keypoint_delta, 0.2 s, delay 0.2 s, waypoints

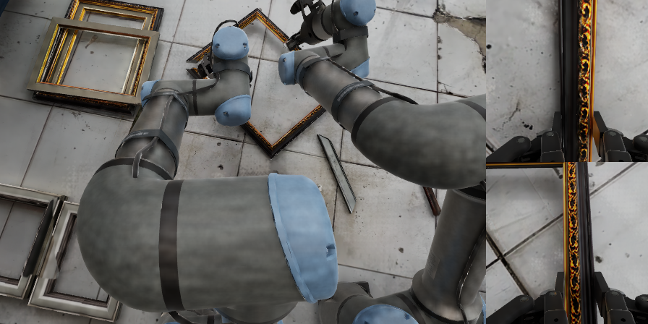R 186 786 617, -33 87 37, 75 0 67, 29. L -3 812 388, 0 100 0, 74 0 67, 30. Camera 830, 4 97 26, 100 -4 0

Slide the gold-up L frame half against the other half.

R500500500522500520478500481 L500500500514500512486500487
